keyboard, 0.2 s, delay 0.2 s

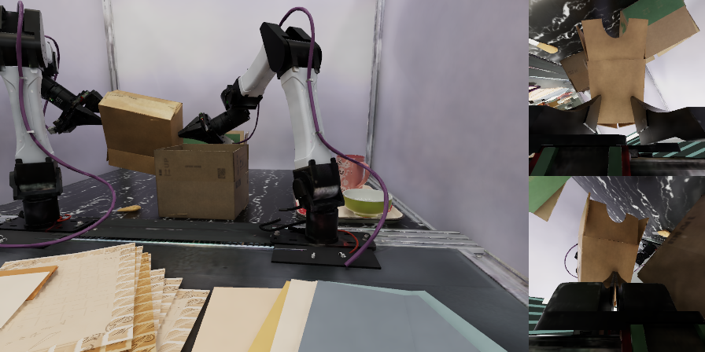R -240 59 876, -87 48 2, 31 59 -74, 0. L -471 6 883, 71 64 28, 6 -45 89, 60. Camera 250, 0 20 98, 100 0 0

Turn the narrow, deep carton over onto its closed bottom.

R> d12 r14 i8 q2 j2 L> d10 r14 s1 i8 e1 j1
